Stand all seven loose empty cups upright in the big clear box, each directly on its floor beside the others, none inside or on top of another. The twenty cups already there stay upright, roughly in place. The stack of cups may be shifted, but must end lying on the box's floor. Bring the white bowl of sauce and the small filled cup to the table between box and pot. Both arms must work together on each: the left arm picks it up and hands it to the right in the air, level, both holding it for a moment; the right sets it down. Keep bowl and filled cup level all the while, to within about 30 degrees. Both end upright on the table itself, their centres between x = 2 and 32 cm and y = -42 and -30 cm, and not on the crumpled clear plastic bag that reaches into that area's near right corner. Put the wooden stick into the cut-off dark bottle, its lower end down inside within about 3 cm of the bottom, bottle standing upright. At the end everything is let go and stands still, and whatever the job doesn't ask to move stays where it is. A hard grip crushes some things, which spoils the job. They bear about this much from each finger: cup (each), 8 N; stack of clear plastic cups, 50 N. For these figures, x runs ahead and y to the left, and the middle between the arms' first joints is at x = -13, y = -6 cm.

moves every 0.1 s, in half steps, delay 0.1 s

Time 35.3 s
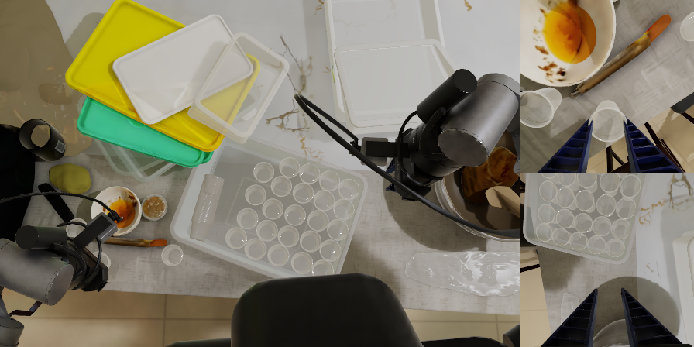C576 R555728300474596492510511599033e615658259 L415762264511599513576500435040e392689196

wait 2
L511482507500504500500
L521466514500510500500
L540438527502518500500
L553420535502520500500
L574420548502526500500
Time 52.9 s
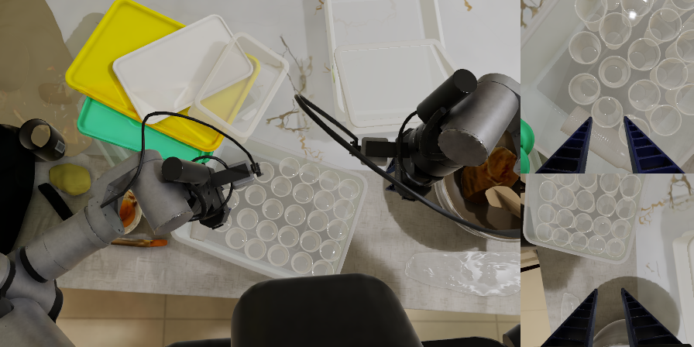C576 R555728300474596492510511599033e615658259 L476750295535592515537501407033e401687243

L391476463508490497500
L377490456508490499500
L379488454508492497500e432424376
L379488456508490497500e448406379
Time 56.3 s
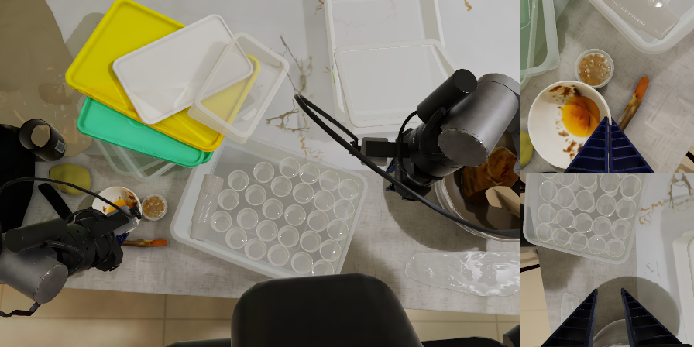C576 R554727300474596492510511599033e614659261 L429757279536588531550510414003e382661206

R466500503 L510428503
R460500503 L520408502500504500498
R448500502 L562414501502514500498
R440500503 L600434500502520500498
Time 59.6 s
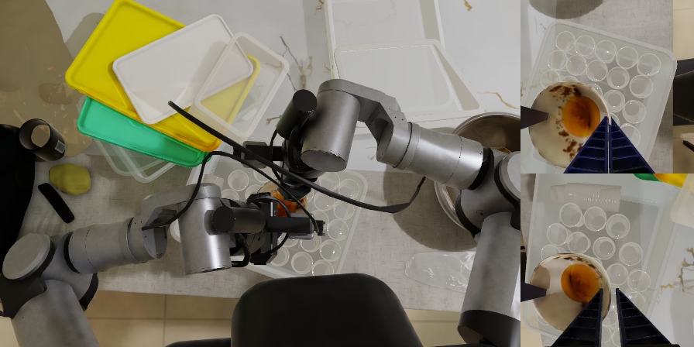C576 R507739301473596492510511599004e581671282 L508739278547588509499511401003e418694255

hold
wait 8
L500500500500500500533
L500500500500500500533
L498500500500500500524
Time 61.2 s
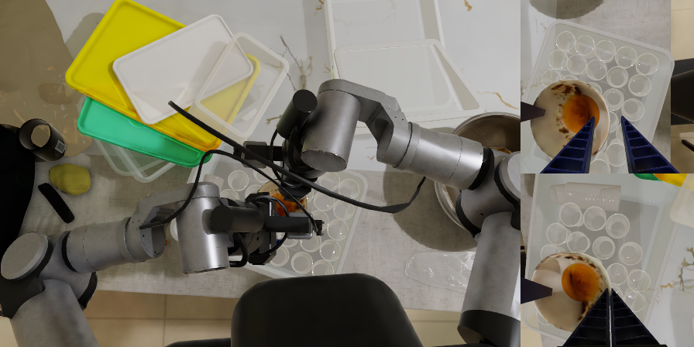C576 R507739301473596492510511599004e583671281 L506734277547588509499510401035e416692255

R535500493 L419476511487444511500
R559502489 L399500514483428513500
R572500484 L392516515481422514500e450472478
R594500480 L390522515479418516500e451464482
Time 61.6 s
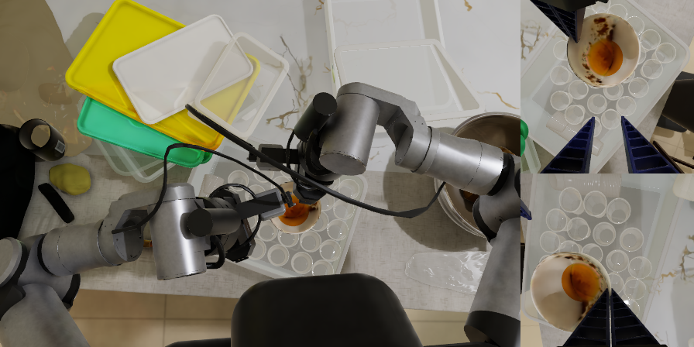C576 R521739299473596493510510599004e594669275 L484734281529594518555499416035e408688253

R606500477 L390522515479418516500
R617502474 L391524513477416514500
R617502474 L391524511477414512500
R619500474e579470420 L399524506477414508500e460464475
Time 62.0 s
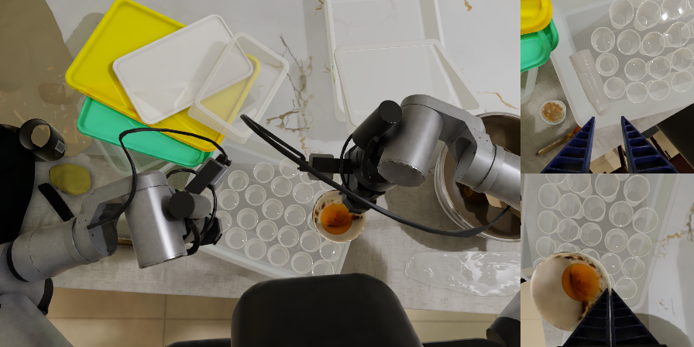C576 R544739294473596492509510599004e611663263 L462738283510598514593495465035e401682248

R619500474e569464415 L406524498478412504500e454458470
R608524475 L410522495480412500500
R598546478 L417522487480410496500
R557566485 L421522483483408493500
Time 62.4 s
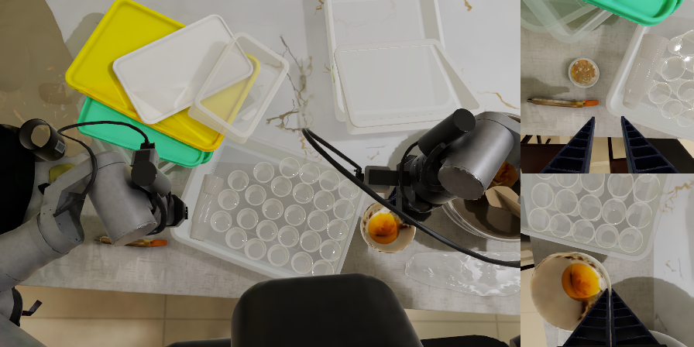C576 R563743290473596493508510599004e620660252 L447742282505600505597494522035e394677241

R521576494 L425522480485410491500e457466436
R500570494 L430522476485410491500e459462434
R502556494 L430520476485408491500
R502538496 L432522474485408487500
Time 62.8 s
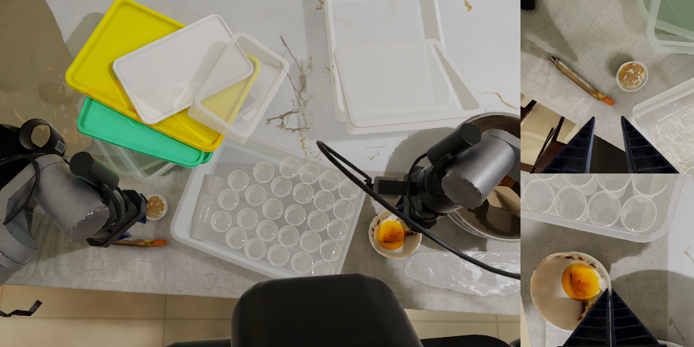C576 R566757290473596493510510599004e621664249 L432746278513599500555493583035e386672226

R500526494 L430524476485410489500
R502512498500500500529 L434540476487416491500
R500506498500500500529 L442554477489422491500
R502504496498500500521 L463550481491454493500e503524462
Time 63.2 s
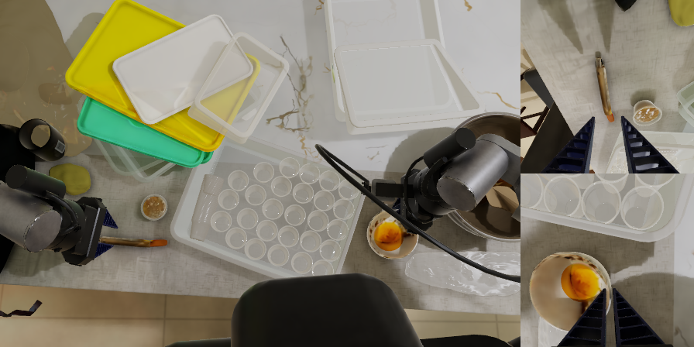C576 R566759290473596493509510599030e621666249 L420754274520598501501499600035e383670215

R502502496 L483540491496484498500e507532485
R502502496 L498520498
L498508496
L498502498
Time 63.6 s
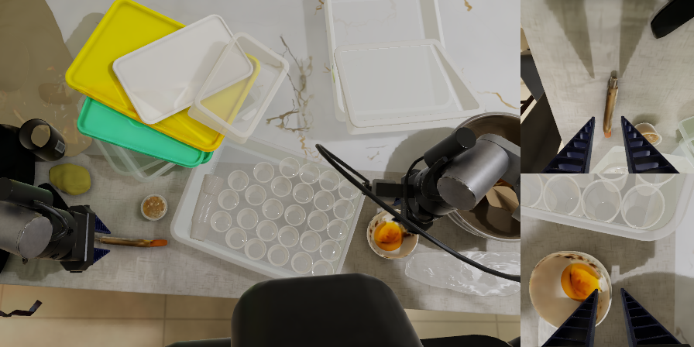C576 R566759290473596492509511599031e621665249 L419758274521598501497499600035e384673213

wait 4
R500480500 L508514503498510500500
R500462500 L513524507498520500500
R493432509 L515532509500516500500
R485414509 L514538505500508500500
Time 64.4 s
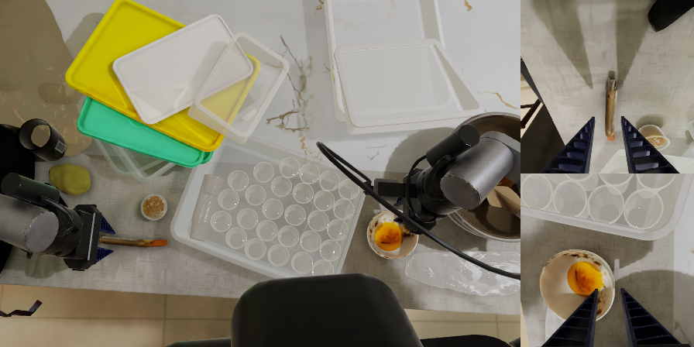C576 R565750289473596491510512599031e621661250 L421763274521598498507500600035e385677215

R479414514 L510532501
R475424516 L506520502
R479446514 L502508502502500500464
R487466511 L500502502502500500464
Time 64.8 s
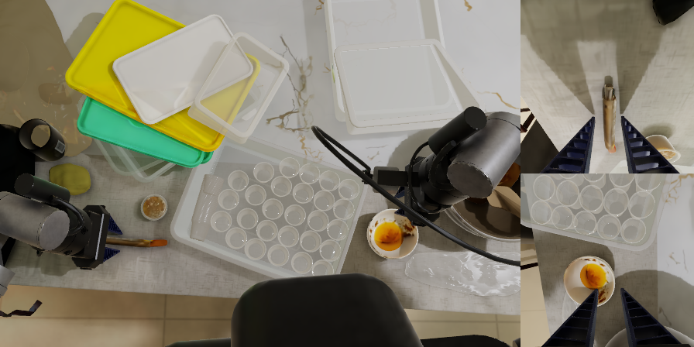C576 R561738291473596492510511599031e621657251 L422767275521598498508500600022e387680216

R494484503 L498500500500500500478
R496492504 L498498502500500502488
R498498502 L498498502500500502488
L500498502500500500488
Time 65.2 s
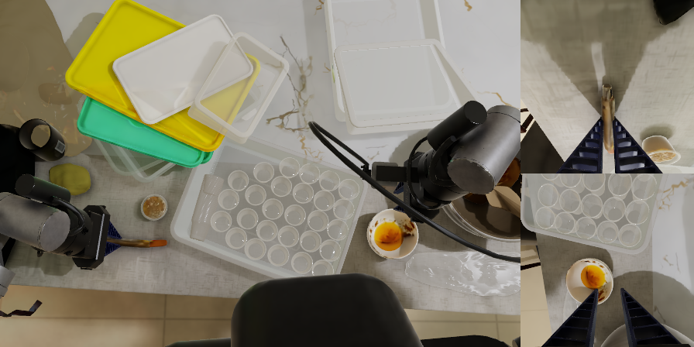C576 R561736292473596492510511599031e621656252 L422767275520598498507500600013e387680216

hold
hold
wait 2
L500480500
L498458500500502500490
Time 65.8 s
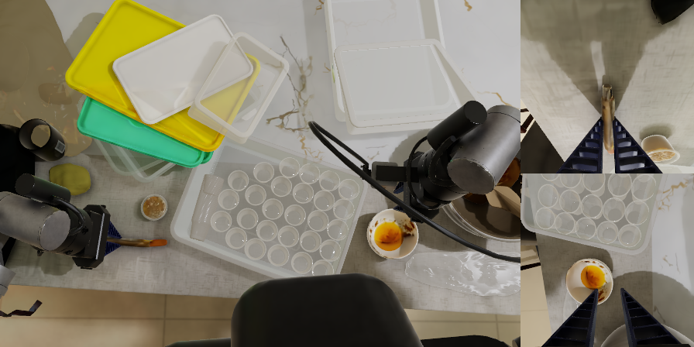C576 R561736292473596492510511599031e621656252 L422764274521598498508500600013e386677217

L489428515507514509490
L480412526511522515490
L468410552520540524490
L457420563523554532490
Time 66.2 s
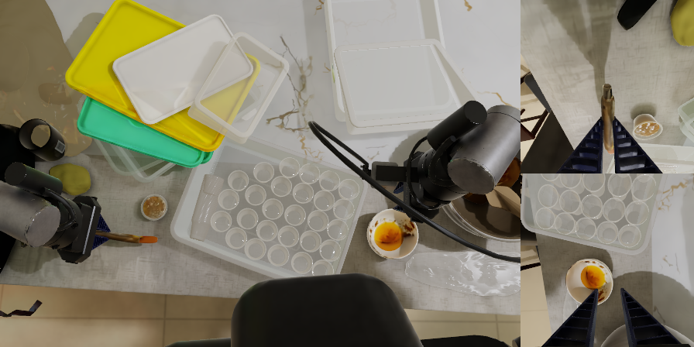C576 R561736292473596492510511599031e621656252 L417750279510599503525495597013e384670219

L452426568525556534490
L452430566525556534490
L452432566525554536490
L454430566525556536490e498472502
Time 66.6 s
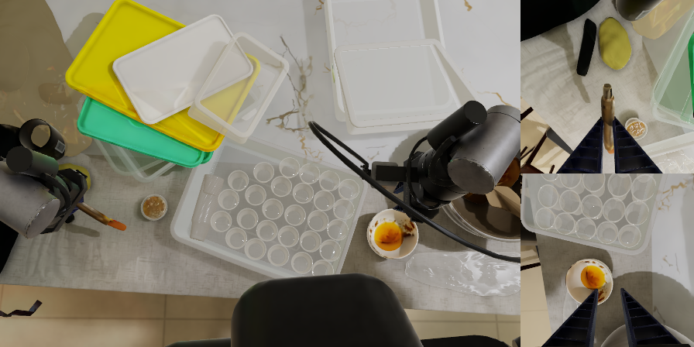C576 R561736292473596492510511599031e621656252 L405733295487596524568491573013e383661222

L450432570527552536490e497474492
L446434576529548537490
L437446581533534535490
L432454589537522533490
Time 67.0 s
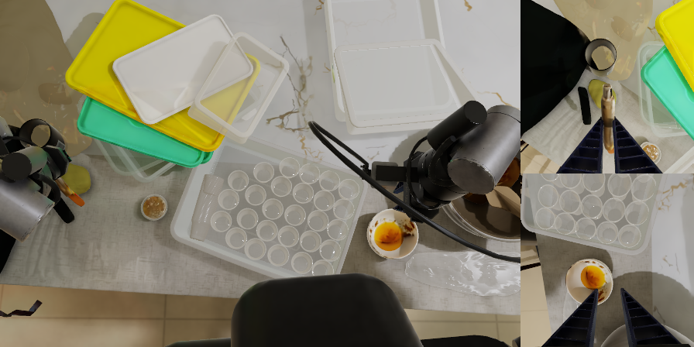C576 R561736292473596492510511599031e621656252 L395721311475584548587497549013e382658221

L428470588540508529490
L426478590542496526490
L438492575537494519490
L446494568531494515490
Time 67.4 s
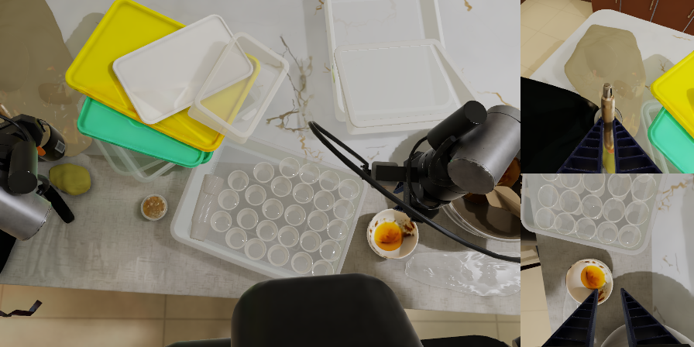C576 R561736292473596492510511599031e621656252 L380714329462560570588501547013e383663221

L462498545521496510490e511554507
L478500526512496505490e510540505
L489500511506498502490
L496500504
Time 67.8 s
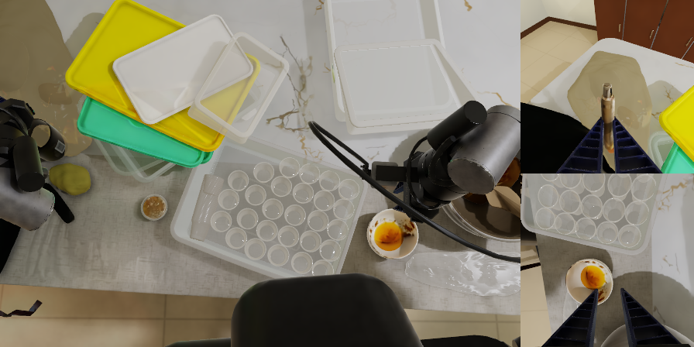C576 R561736292473596492510511599031e621656252 L375714336457550575587501549013e384671222

hold
hold
hold
L502518498
L502534496
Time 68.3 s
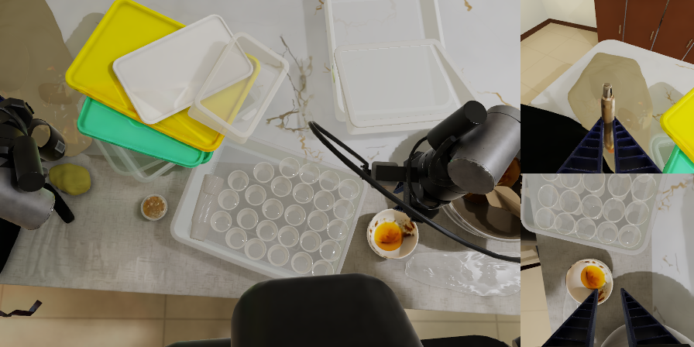C576 R561736292473596492510511599031e621656252 L375714336457549576587500549013e385673222

L505560488
L507574485
L510584481
L510582481
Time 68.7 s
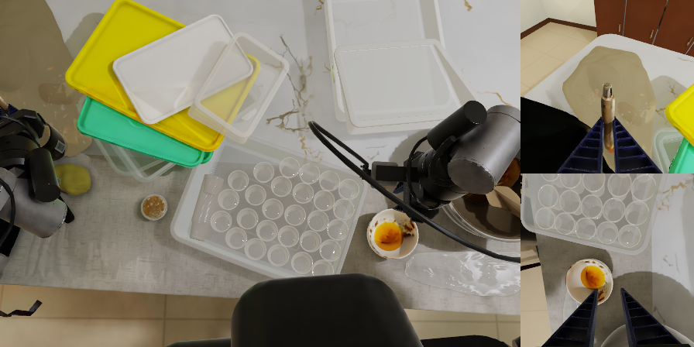C576 R561736292473596492510511599031e621656252 L376727334457549576587500549013e387679220

L507574483
L507568485
L503548488
L503532490e513526491
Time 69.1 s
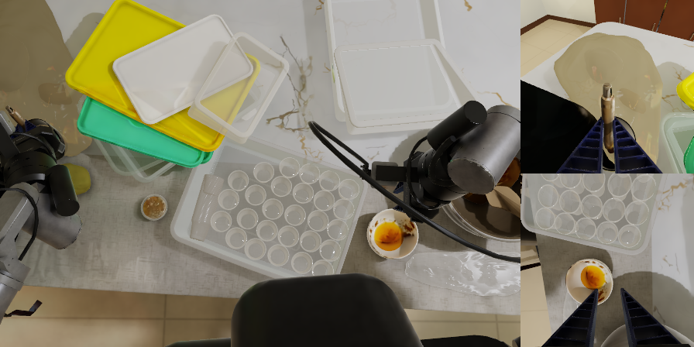C576 R561736292473596492510511599031e621656252 L378741331457549576587500549013e390687218

L500514496500500500519e508516495
L500506498500500498519
L498500500500500500516
hold
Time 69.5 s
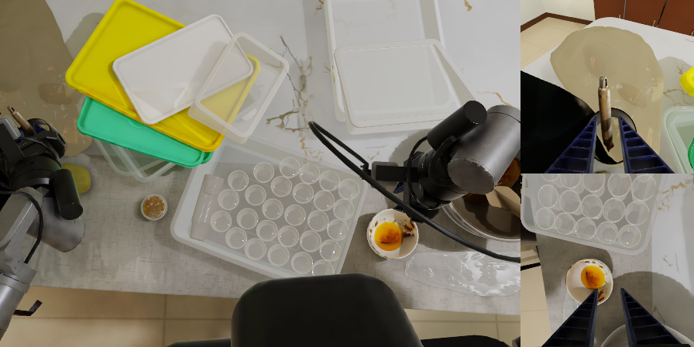C576 R561736292473596492510511599031e621656252 L378742331457550576587500549031e391689217

hold
hold
L508496481
L519492463
L547490442502510498534
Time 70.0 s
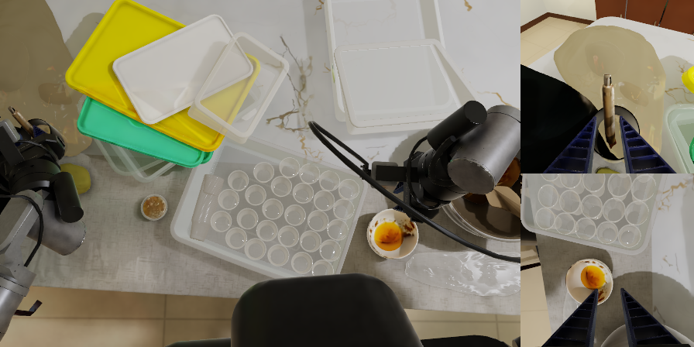C576 R561736292473596492510511599031e621656252 L380741326458549576587500549038e390687211

L564490427502518498534
L587506423506538499521
L602514430510556499500e503472392
L603528424508562499500
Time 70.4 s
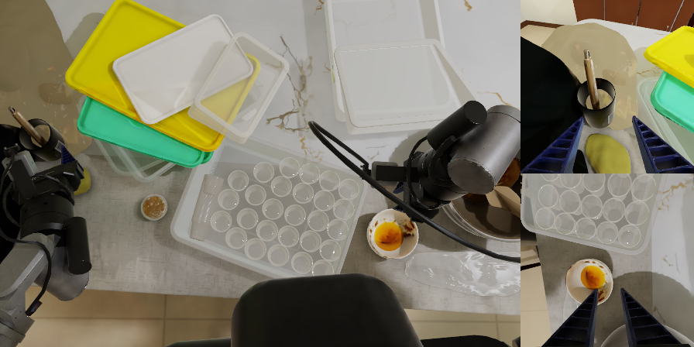C576 R561736292473596492510511599031e621656252 L399741312484544588598498519065e390683194

L600524428510562499500
L596528426510560499500
L592528427510560499500
L590526429510560499500
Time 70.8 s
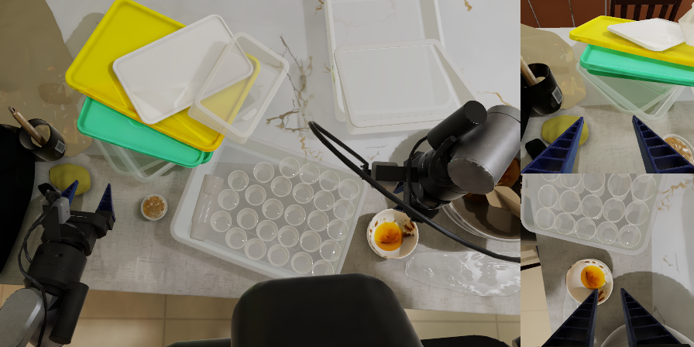C576 R561736292473596492510511599031e621656252 L421746297527536589596498472065e396685180

L590524433512560499500
L571538448510546499500
L551548462506534500500
L530544480502518500500e508526519
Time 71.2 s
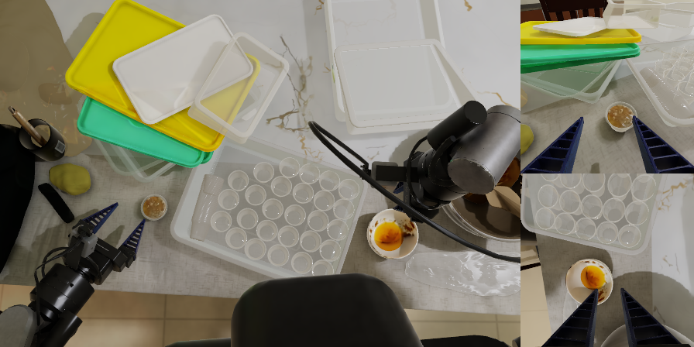C576 R561736292473596492510511599031e621656252 L435754287554532578582500443065e402691177

L510534495
L504516502
L502504502
hold
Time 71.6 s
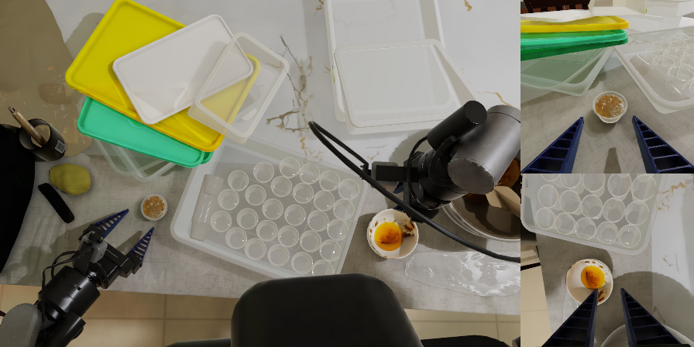C576 R561736292473596492510511599031e621656252 L435757286554532578582500443065e403695179

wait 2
L511510511
L520520520
L530524531
L531522539
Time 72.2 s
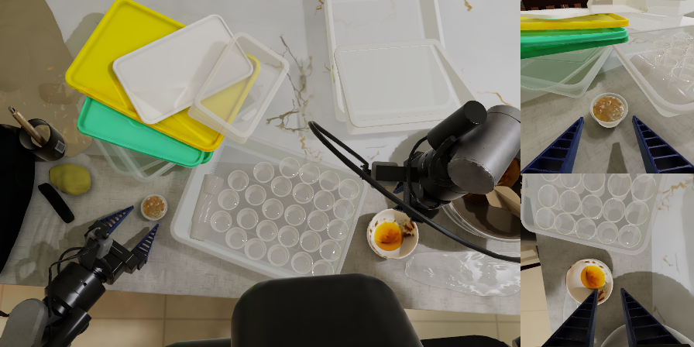C576 R561736292473596492510511599031e621656252 L439760290554532578582500443065e404697181

L525514532
L516508521
L507504509500500500485
L504502502500500500485
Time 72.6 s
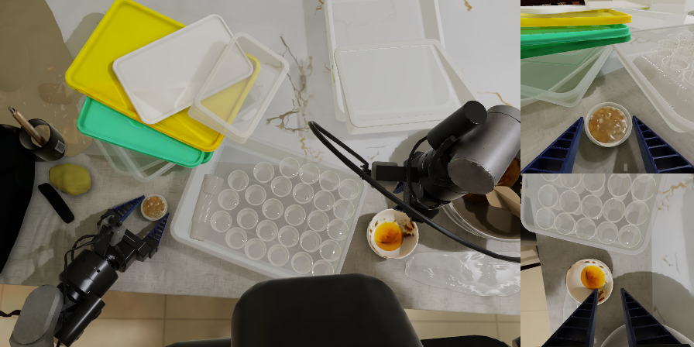C576 R561736292473596492510511599031e621656252 L442762295555531578582500442056e405700185

L500502500500500500491
hold
hold
hold
R484498503498508498534 L500482500
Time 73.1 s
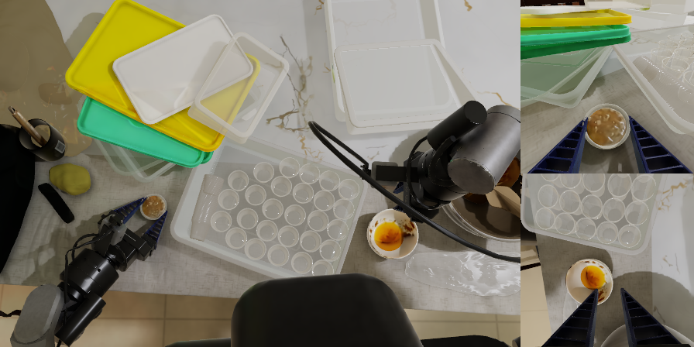C576 R561736292473596492510511599031e620657253 L442762295555531578582500442053e404699185

R468498503496516496534 L500464500
R443498507495524494521 L504434498
R429498508493530491500 L504416500
R411496513493538491500 L536406501502510498500
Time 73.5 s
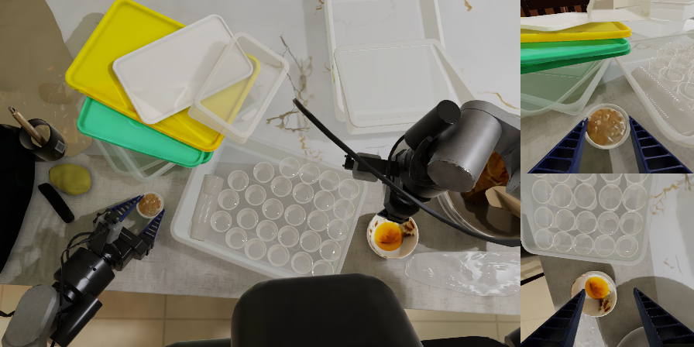C576 R550735293476597493528514595065e613661261 L442752295554532578582500443053e399693185

R402496516491544489500 L568408502502516498500
R398496516489544489500 L604442501502522500500
R398496516489544489500 L626474500502526500500
R400496516489546489500 L632490501500526498500
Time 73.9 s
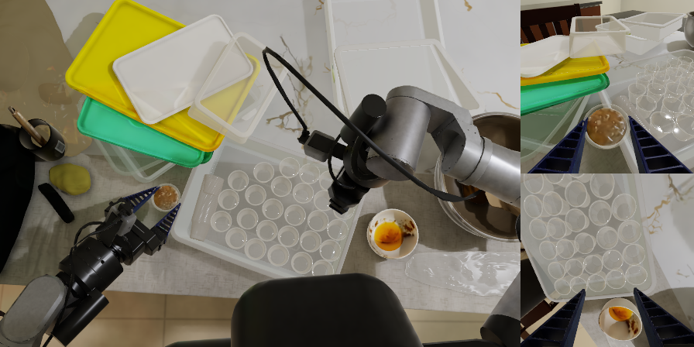C576 R526735296481598492563518575065e593668276 L463740296565532569573500431053e391685196

R400496516491546489500 L630492503500526498500
R403498512493538491500 L624494502500526500500
R405498508493530491500 L616494502502526500500
R424498502495518494500e420482521 L594496500502522500500
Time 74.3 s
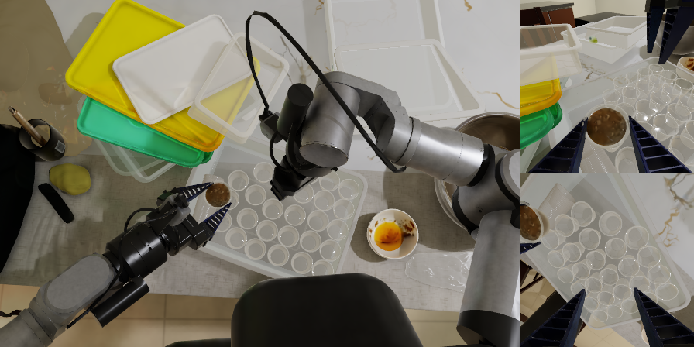C576 R506734298485598490581518555065e575668284 L487740296576531557560501420053e390686215

R438500499498508498500e441478515 L576498500500516500500
R462502499 L550498502500510500500
R474502498 L534498501500508498500
R490500501 L514502499
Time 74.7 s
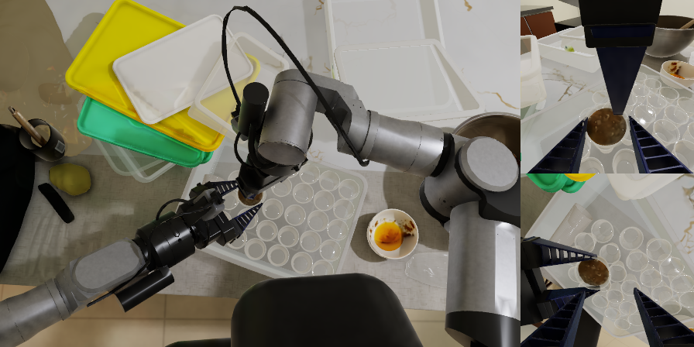C576 R498734297485598490583518553065e566667286 L496740297580531552554501416053e391687225

L504500498
hold
hold
R490510497
R478516494
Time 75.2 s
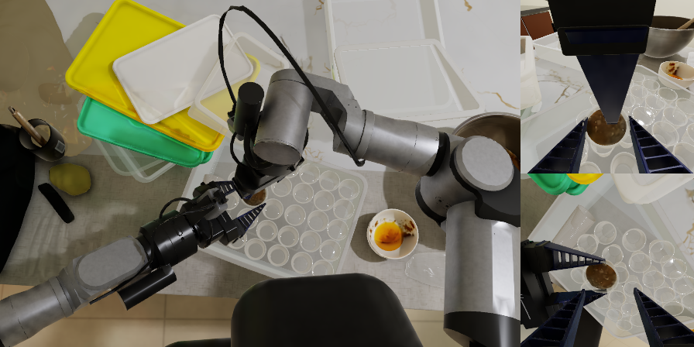C576 R497734297485598491583518553065e564667286 L497740297580531551554500416053e392687225

R477528492
R484536495
R493532493
R498522496
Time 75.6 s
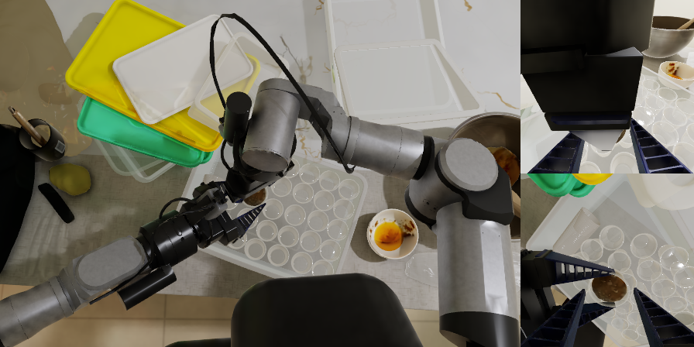C576 R493740296485598491583518553065e562669285 L497740297580531551554500416053e392687225

R500512500500500498483
R500506498500500498483
R500502498500500500490
hold
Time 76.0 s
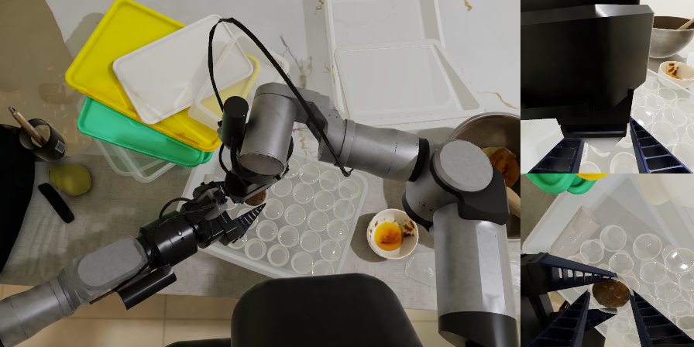C576 R492741296485598491583517553052e561670285 L497740297580531551554500416053e392687225

hold
hold
R502500502500500500507
R502500502
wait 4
L500500500500500500517
L500498500500500500517
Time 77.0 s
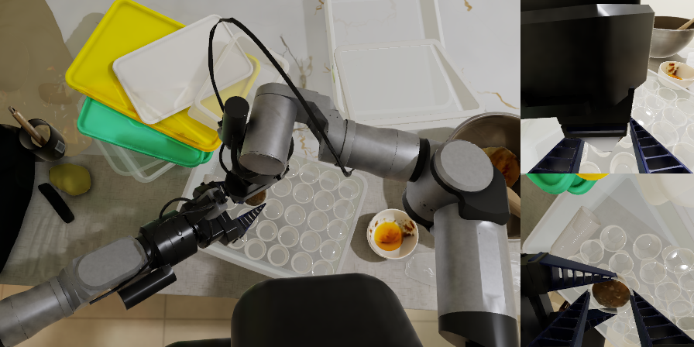C576 R493741296485598491583517553051e561670285 L496740297580531551554500416063e391687224

L481496488500500500511
L464494475
R513500507 L433490456
R531500517 L414482445
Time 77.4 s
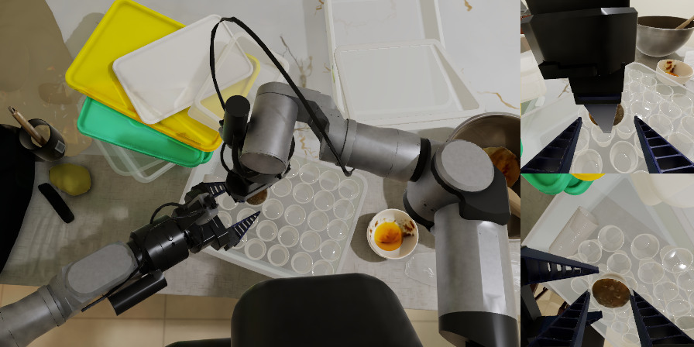C576 R495742297486599491583517553051e564670285 L487738290581530551553500415069e389684212

R558500525500494500500 L410484444
R574498526500488500500 L418484449
R601498518498474500500 L441488465
R616498510498460500500 L462492479
